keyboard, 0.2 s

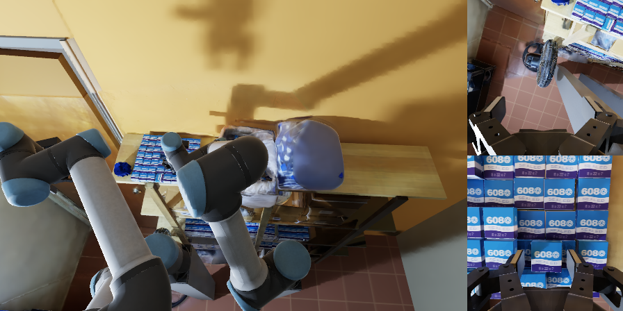R -250 1100 570, -7 99 9, 100 7 -5, 48. L -517 772 341, 0 100 3, 96 0 28, 85. Camera 1126, 0 86 51, 100 0 0

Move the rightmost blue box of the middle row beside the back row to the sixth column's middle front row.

R> a4 w1 k2 j3
